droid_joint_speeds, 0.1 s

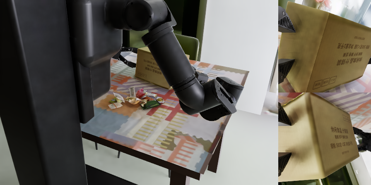R joints 4 -37 0 -77 42 -56 10, 462 -201 83, 64 74 -18, 37 -9 93, 51. L joints -45 40 -58 -61 -18 -46 -18, 524 57 85, 37 -87 -32, -49 11 -86, 51. Camera -726 -599 656, 77 41 -48, 47 -88 0

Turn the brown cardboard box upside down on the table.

[-0.01, -0.01, -0.01, 0.04, 0.02, -0.03, -0.03, 0.54, -0.01, -0.02, 0.00, 0.07, -0.01, -0.04, 0.02, 0.54]
